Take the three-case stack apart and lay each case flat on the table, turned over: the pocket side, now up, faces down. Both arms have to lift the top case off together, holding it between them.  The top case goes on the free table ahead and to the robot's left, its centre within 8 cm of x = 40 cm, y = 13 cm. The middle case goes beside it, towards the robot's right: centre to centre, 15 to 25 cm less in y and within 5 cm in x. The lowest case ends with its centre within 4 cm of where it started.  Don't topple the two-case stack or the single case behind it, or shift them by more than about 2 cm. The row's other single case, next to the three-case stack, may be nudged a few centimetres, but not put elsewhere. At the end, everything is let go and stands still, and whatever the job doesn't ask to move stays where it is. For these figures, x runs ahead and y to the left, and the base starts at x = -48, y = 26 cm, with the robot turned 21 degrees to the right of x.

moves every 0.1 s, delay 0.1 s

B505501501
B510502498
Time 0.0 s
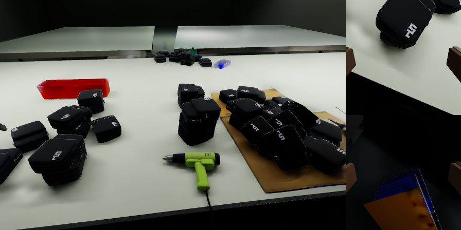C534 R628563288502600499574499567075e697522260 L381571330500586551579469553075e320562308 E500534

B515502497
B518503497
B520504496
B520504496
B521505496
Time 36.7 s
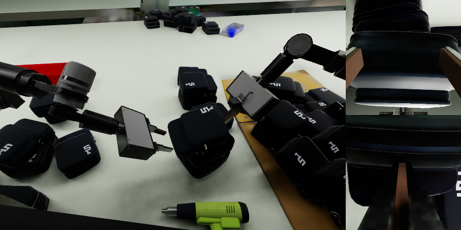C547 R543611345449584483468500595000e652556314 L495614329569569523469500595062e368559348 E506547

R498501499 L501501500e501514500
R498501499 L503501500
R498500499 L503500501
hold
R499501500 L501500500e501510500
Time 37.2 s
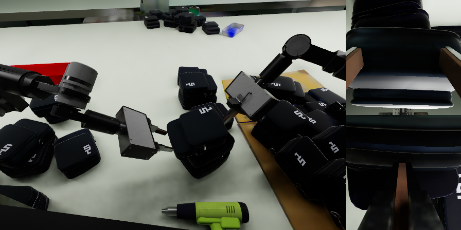C547 R542611345449584483468500595000e651556314 L496614330569569523469500595062e369562348 E506547

R498501500 L502500501e501513500
R498500499
R498500499 L501499501
R498500499 L502499501
R497500499 L502499501e502511500
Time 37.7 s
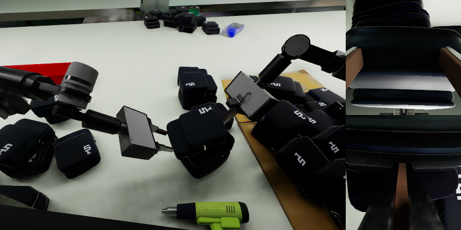C547 R542612345449584483468500595000e651556314 L497615329569569522469500595062e369565348 E506547

R497500498 L502499502e502514500
R498500498 L502500501
R498500499 L502500501
R498500499 L502499501
R498500499 L501499501
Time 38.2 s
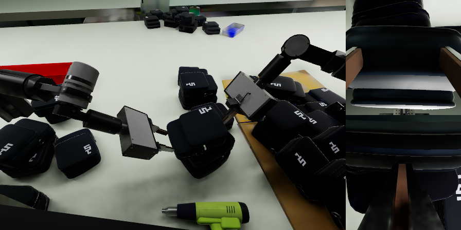C547 R542612345449585483468500595000e651556314 L497615329569569522469501595062e370567348 E506547

R498500499
R497500498
R498500498
R498500499
R497500499
R498500499
R498500498
R498500498
R498500499
R497499499 L501498501
R497499498500500502500 L501496501500500501500
R501498498 L505494501
R505498498499500502500 L509493502500500502500
R503498499 L507496502e510505502
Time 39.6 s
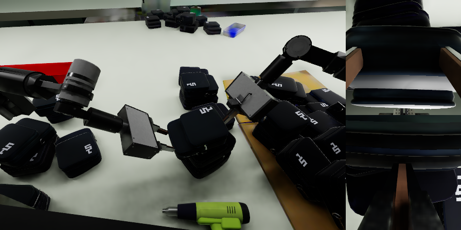C547 R542612345448584484469499595000e652557314 L498613329567571522469501595062e372566349 E506547

R503498499 L508496501e509509501
R504498498499500502500 L509496501 B500500494
R504498498 L509495501500500501500 B500500494
R503498498499500502500 L507496501 B500500494
R502498498 L508497502 B500500493
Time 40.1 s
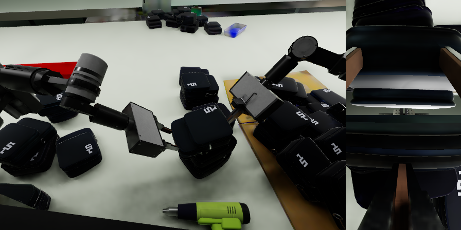C547 R545611345447583483469500595000e655558312 L501612329566572522468500595062e377566349 E506547

R503499498499499502500 L508497502500501501500e509507501 B500500493
R503499498 L508497501e510507501 B500500493
R502499499 L508498501 B500500493
R501499499500500502500 L507498502500500500500 B500500492
R502499498 L507498502 B500500492
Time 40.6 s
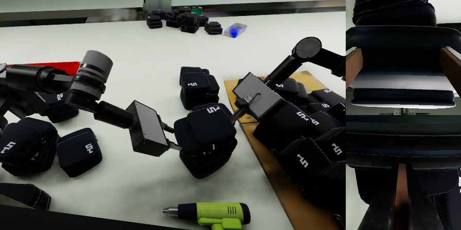C547 R545611338446582481467500594000e655558307 L500610322564573522467500594062e377565340 E506547

R502499498 L507498501500500501500 B500500491
R501499499 L506498501 B500500491
R500499499 L506498502e507507500 B500500491
R500499498499500502500 L505499502e507509500 B500500491
R500499498 L505499501 B500500490
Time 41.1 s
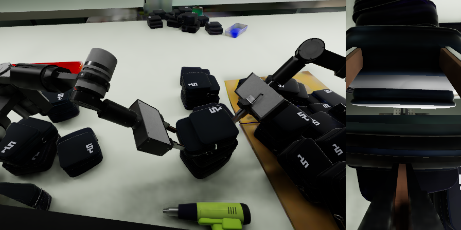C547 R546611338445581481467499594000e657559306 L502610322563574522467500594062e379565341 E506547

R500499499 L505498501 B500500490
R500498499 L505498502500500501500 B500500489
R500498498 L505499502 B500500489
R500499498 L506499501 B500500489
R500499498 L505498502e506507500 B500500488
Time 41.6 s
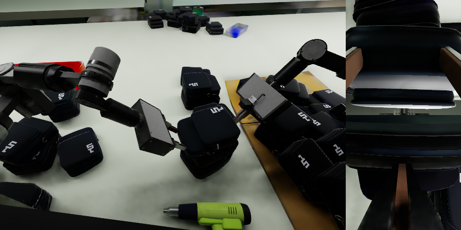C547 R547611338444581481467499594000e658559306 L503610322562575522467501594062e381565341 E506547

R500499498499500502500 L505498502e506508500 B500500488
R500499499 L506499501 B500500488
R500499499 L505499502 B500500488
R499498499 L504498502 B500500487
R499498498 L504499501 B500500487
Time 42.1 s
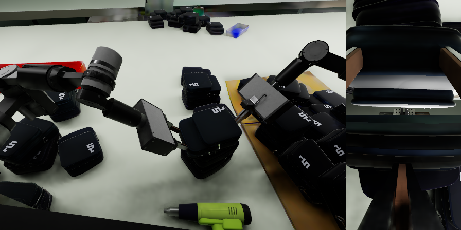C547 R549611338443580481467500594000e659560305 L504610322562575522467500594062e383567341 E506547

R498498498 L503499501 B500500486
R498498499 L502499502 B500500486
R497498499 L502499502 B500500486
R497498498 L502499502 B500500485
R497499498 L502499501 B500500485
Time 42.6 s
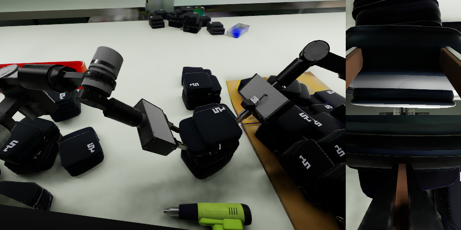C547 R549611338443580481467500594000e659560305 L505609322562575522467500594062e383567341 E506547

R497499498 L502499501 B500500485
R497498498 L502499502 B500500484
R497498499 L502499502 B500500484
R497498499 L502499501 B500500484
R497498498 L502499501 B500500483
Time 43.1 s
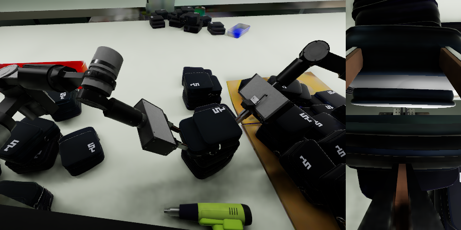C547 R549611338443580481467500594000e659560305 L505609322562575522467500594062e383567341 E506547

R497498498 L502499501 B500500483
R497498498 L502499502 B500500483
R497498498 L502499502 B500500482
R497498498 L502499501 B500500482
R497498499 L502499501 B500500482
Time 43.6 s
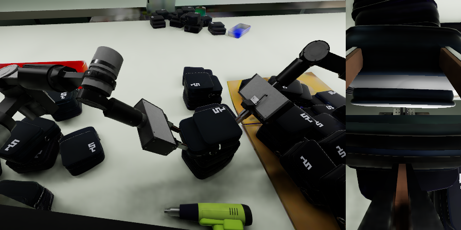C547 R549611338443580481467500594000e659560305 L505609322562575522467500594062e383567341 E506547

R497498499 L502499501 B500500481
R497499498 L502499501 B500500481
R497499498 L502499502 B500500481
R497498498 L502499502 B500500480
R497498498 L502499501 B500500480
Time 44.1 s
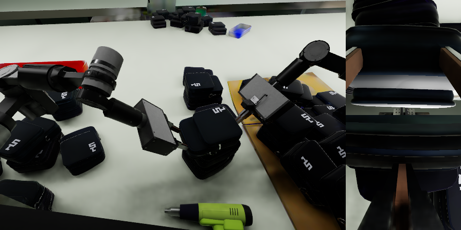C547 R549611338443580481467500594000e659560305 L505609322562575522467500594062e383567341 E506547

R497498499 L502499501 B500500480
R497498499 L502499502 B500500479
R497498498 L502499502 B500500479
R497498498 L502499501 B500500479
R497499498 L502499501 B500500478
